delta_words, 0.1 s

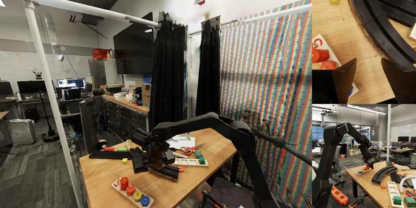R -27 442 508, -14 92 37, 94 0 34, 48. Camera 524, -1 24 97, 100 2 0

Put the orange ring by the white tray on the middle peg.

R right 61 away 35 tipnear 3 cw 11 open 1
